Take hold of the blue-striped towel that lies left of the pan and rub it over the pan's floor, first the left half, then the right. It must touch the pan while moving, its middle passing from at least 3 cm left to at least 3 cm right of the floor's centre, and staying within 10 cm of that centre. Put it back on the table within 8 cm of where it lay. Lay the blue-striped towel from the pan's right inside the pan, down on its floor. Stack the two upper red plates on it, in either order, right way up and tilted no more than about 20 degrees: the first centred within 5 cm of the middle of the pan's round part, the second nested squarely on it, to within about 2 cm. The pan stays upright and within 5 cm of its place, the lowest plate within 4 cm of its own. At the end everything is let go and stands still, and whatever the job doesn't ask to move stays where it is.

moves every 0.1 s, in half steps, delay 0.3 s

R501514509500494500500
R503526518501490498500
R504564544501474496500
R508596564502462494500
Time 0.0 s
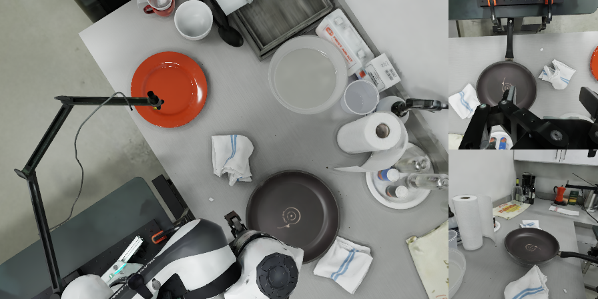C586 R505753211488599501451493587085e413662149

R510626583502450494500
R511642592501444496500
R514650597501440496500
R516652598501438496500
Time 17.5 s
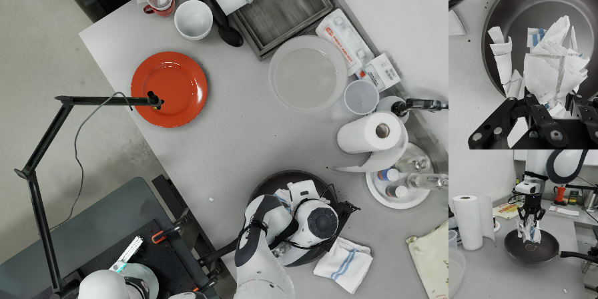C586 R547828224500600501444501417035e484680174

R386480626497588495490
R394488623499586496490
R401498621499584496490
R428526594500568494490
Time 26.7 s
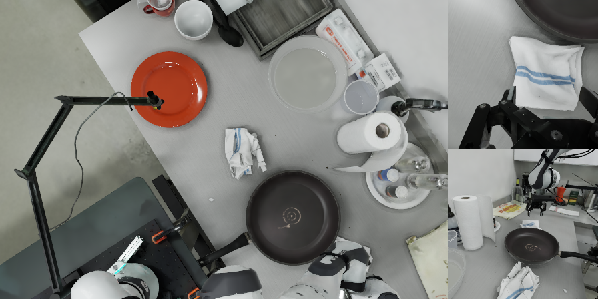C586 R592844170499600500545500589085e501704177

R501534498498508499500
R503568499498512499500
R505600497499516497500
R513608498499514497500
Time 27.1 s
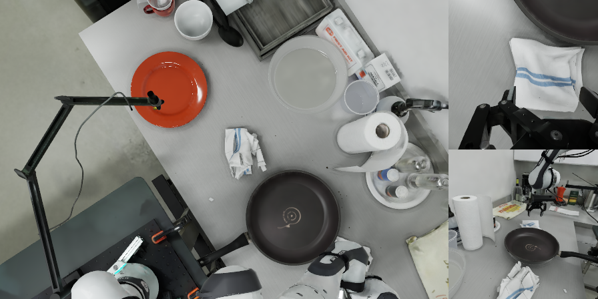C586 R591844170498600500545500589085e502704177

R522606497497512495500
R530588498498508493500
R534574499498508493500
R534562499498506493500
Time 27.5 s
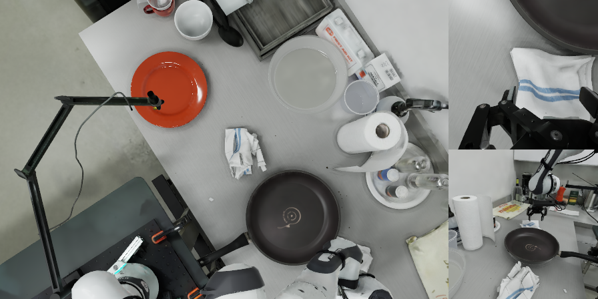C586 R587855170496600501549501587085e504709177

R532554498498506493500
R532542500498506493460
R530534499498506493460
R526530498498506493460
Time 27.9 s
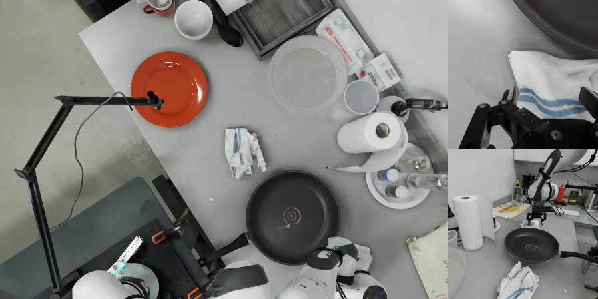C586 R588862170496600501549501587085e506715177

R520534492496506494460
R515536486495508496460
R511540480495508496460
R511540485495506496460
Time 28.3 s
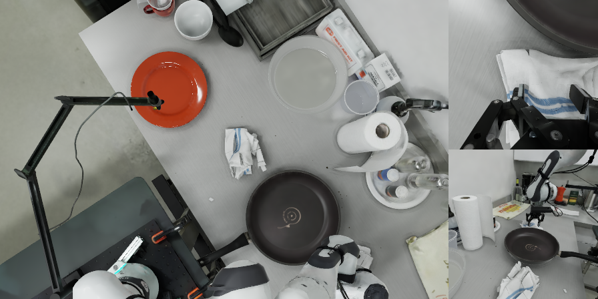C586 R590862172497600502549500587059e506716177

R512542489495506496462
R512542489495506496462
R512542489495506496462
R512542489495506496490
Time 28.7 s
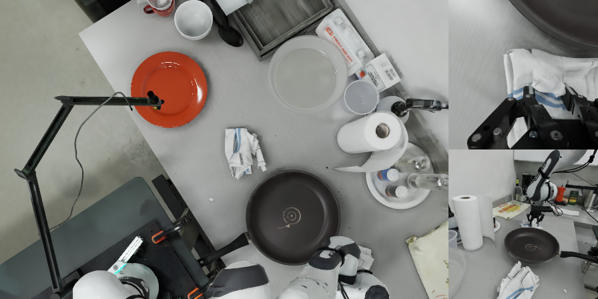C586 R590861171497600502549500587038e506716176

R512542489495506496490
R512542489495506496490
R512542489495506496490
R512522489495506496490
R512502489495506496490
R512462489495506496490
R512424489495506496490
R508386490495506496490
R498362493494504498490
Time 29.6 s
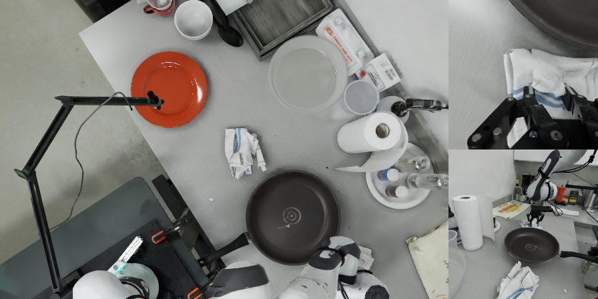C586 R590860171498600502549500587038e506714176

R491378495496504501490
R484404497495504503490
R484446492493504502490
R486478491491504503490
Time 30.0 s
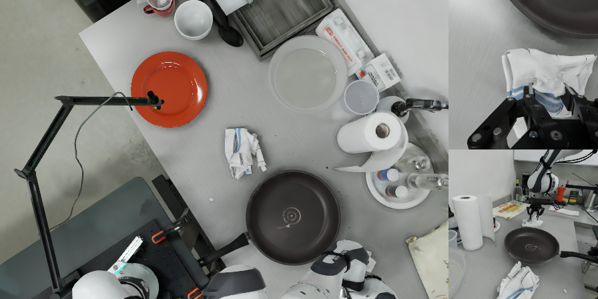C586 R593847170500600503550498587038e503707176

R489498490491504503490
R495506490491504501490
R499504489491504501490
R501502490492504499490
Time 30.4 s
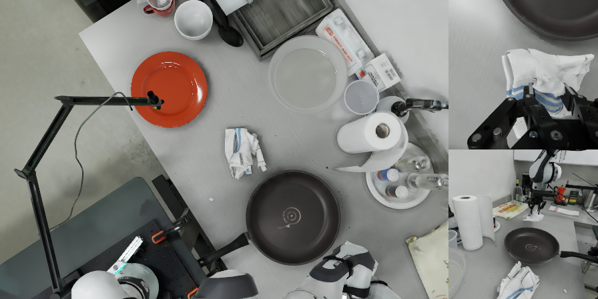C586 R592837171499600504550497586037e499699176

R504502493492502499490
R503502497
R503504497
R503504497
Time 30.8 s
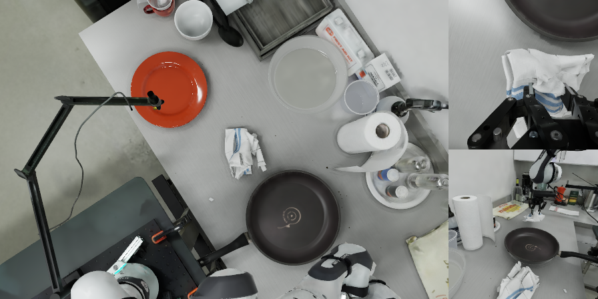C586 R591837170499600501551500586037e499699177

R503506497
R503504497
R504504499
R504502501
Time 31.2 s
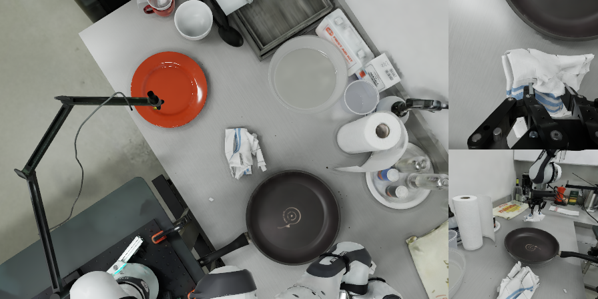C586 R591837170499600499551501586037e499699178

R506502502
R506500502
R506500502
R506500502
